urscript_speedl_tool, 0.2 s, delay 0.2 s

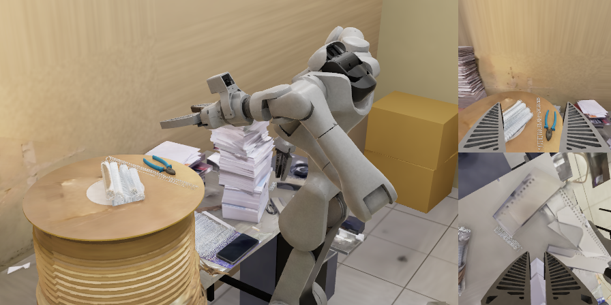R 214 1165 2226, -14 98 -16, 48 -8 -88, 27. L -135 617 1527, -77 33 55, 57 -2 82, 119. Camera 1255, 0 43 90, 100 0 0

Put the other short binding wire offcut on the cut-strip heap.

speedl(in_tool([0.012, -0.096, 0.043, -0.04, 0.29, -1.25]), a=5) # right
rq_move(198) # right
speedl(in_tool([0.000, 0.000, 0.000, 0.00, 0.00, 0.00]), a=5) # left
rq_move(3) # left
